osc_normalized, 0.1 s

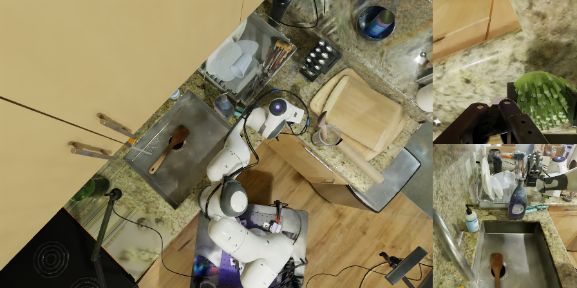R 671 -92 198, 19 -35 -92, 87 49 0, 47. Camera 299 228 1504, 13 2 -99, 12 -99 -1

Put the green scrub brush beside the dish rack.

[0.002, -0.005, -0.021, 0.000, 0.000, 0.000, 0.84]
